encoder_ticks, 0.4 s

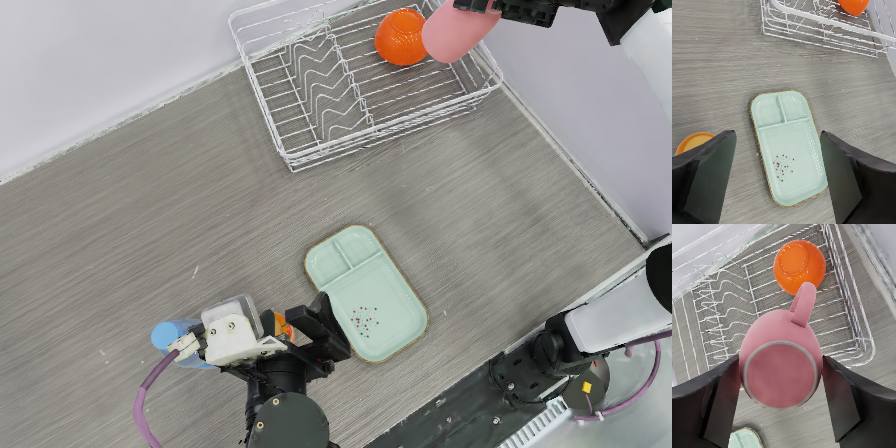R joints -18 96 100 -42 -5 21, 447 -416 284, 78 -14 -61, -42 -85 -33, 64. L joints -62 70 49 -4 -34 -40, 241 5 219, 84 -42 -34, -27 -87 41, 70. Camera 142 8 758, 28 -18 -94, -53 -85 0
1848,3141,3190,1567,1987,2282,64,1338,2845,2611,2008,1664,1598,70

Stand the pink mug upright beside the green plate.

1753,2886,2795,1939,1705,2674,23,1536,3109,2842,2123,2158,1376,70
